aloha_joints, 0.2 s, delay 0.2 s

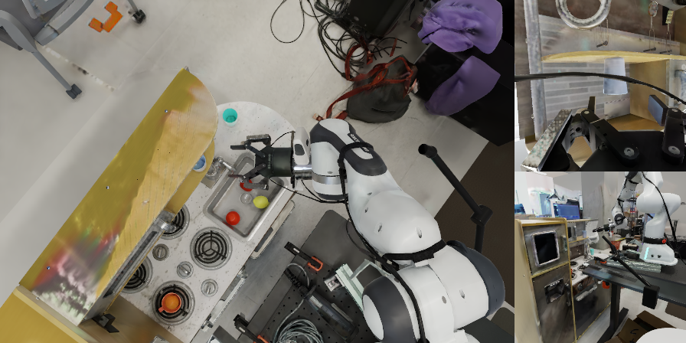R joints -45 35 11 -116 97 117 -151, 635 -186 378, 79 56 -26, -58 82 1, 71. Camera 454 -63 1562, 10 -12 -99, -79 -62 0
[-0.778, 0.612, 0.185, -2.030, 1.701, 2.042, -2.636, 0.81]

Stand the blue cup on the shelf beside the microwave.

done
